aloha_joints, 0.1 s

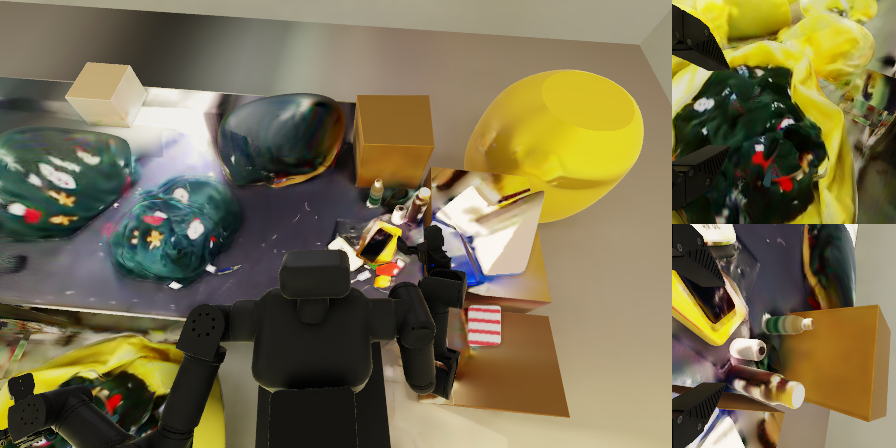R joints 28 -11 -36 -155 -6 67 42, 374 -353 192, 79 19 -59, 25 -97 2, 108. L joints -108 163 -98 -102 2 56 -37, -226 828 182, -21 60 -77, 38 -67 -63, 89. Camera -160 -32 1308, 46 -3 -89, -3 -100 2
[-1.876, 2.837, -1.715, -1.787, 0.034, 0.969, -0.653, 0.83, 0.495, -0.190, -0.620, -2.702, -0.105, 1.177, 0.728, 1.00]

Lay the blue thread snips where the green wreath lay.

[-1.853, 2.827, -1.732, -1.877, 0.045, 1.003, -0.659, 0.80, 0.495, -0.190, -0.620, -2.702, -0.105, 1.177, 0.728, 1.00]
